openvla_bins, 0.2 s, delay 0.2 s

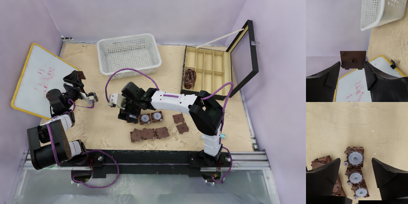R -118 59 985, -57 30 76, 7 -91 41, 76. L -363 -119 942, 37 -76 53, 4 59 81, 56. Camera 975, 4 -46 -89

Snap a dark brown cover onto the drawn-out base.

128 128 128 128 128 128 216 127 128 128 127 128 128 43
